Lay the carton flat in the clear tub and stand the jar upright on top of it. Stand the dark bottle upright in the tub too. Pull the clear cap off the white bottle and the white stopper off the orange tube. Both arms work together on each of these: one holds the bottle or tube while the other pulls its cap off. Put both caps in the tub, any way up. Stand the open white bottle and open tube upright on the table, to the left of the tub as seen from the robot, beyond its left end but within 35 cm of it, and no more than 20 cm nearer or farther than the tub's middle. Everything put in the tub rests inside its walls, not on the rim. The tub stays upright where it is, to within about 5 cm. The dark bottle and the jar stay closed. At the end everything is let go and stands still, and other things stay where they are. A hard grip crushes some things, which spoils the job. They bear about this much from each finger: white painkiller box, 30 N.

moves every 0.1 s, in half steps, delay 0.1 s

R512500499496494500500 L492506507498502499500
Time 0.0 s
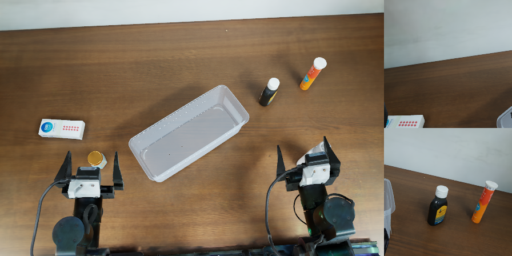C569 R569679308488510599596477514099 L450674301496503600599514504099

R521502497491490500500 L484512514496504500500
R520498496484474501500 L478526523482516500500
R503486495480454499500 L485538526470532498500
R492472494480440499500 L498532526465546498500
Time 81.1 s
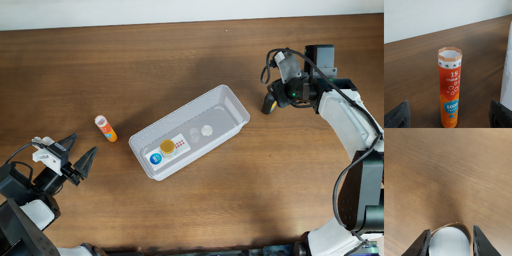C569 R562696354468584544585505552031 L438695314554513583584499446063

R472344526531462509490
R457342501522454509490
R460362505524462510490
R446362505530460512490
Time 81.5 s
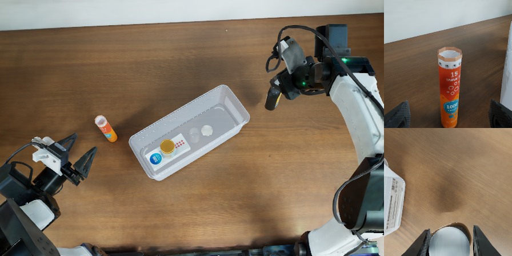C569 R560681355461582541575503566031 L438695314554513583584499446063

R435372483523458511490
R421374475521454512490
R409376476525454512490
R408392470522454513490
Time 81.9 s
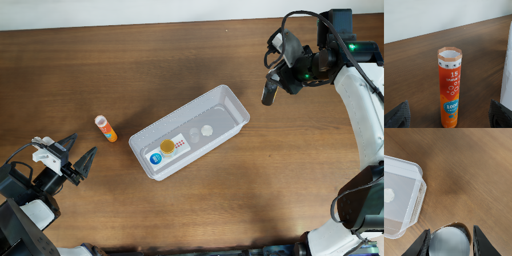C569 R552672350453582533562504578031 L438695314554513583584499446063

R409402467520456514490
R410410465520458514490
R409414462520458514490
R408422457517458515490
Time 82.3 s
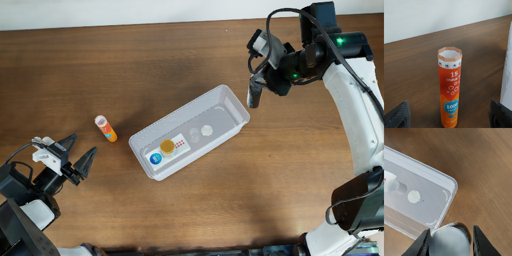C569 R540667344447582523545504589031 L438695314554513583584499446063

R408428457516458517490
R426452466516462517490
R442472474514464516490
R465500485513464515490
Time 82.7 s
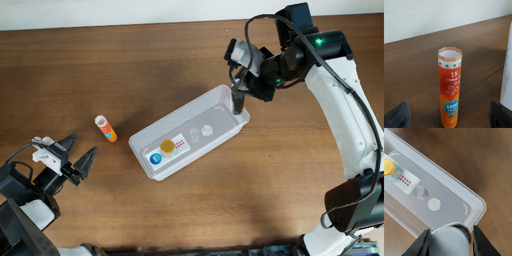C569 R530667339443581514528503596031 L438695314554513583584499446063

R478526491510460516490
R486542493508462515490
R488540497510464516490
R492530498512476517490
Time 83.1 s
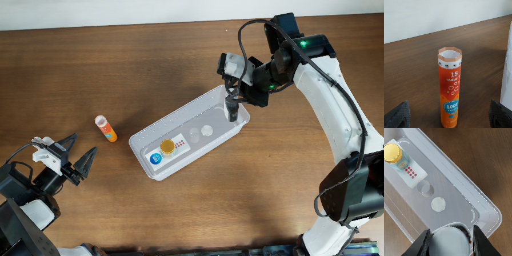C569 R529680338442581502511505599031 L438695314554513583584499446063

R492526503512484517490
R489518499510492516490
R489512499507494517490
R490502497505496516490
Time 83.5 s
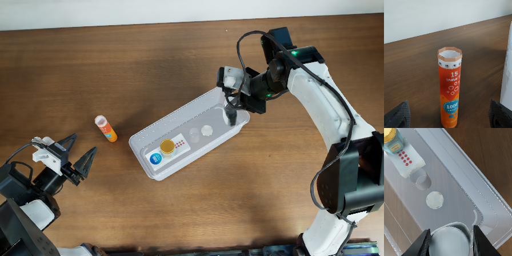C569 R529691339441581501505502600031 L438695314554513583584499446063

R489496499505498516490
R488488501505498516490
R488484501505500516490
R487482503505500516490
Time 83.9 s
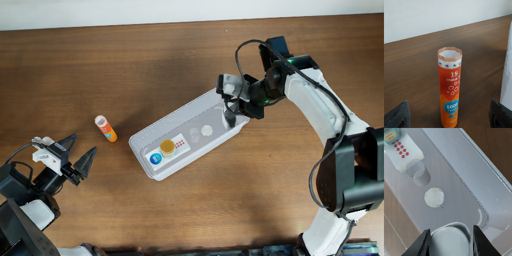C569 R529697339441581501504501600031 L438695314554513583584499446063

R487478503504500515490
R488480501502500514490
R489484499503500513490
R489488499503500513490
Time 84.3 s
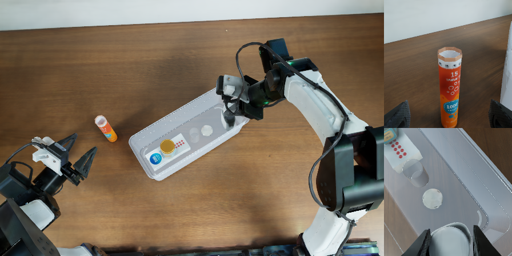C569 R529698339439579502504500600031 L438695314554513583584499446063

R492494498502500510490
R496498498501500507490
R497502496
R497502496
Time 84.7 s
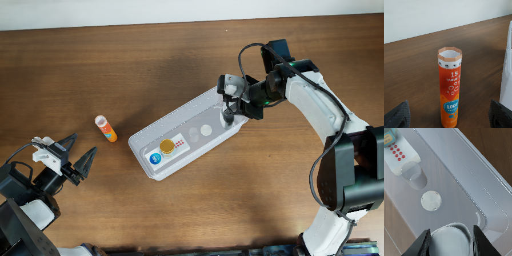C569 R529698340437577503505500600031 L438695314554513583584499446063

R498502495
R498502495
R498502495
R498502495
R498502495
R498502495
R498502495
R498502495
R498502495
R498500495
R498502495
R498502495
R498502495499500502526
R498500495499500502526
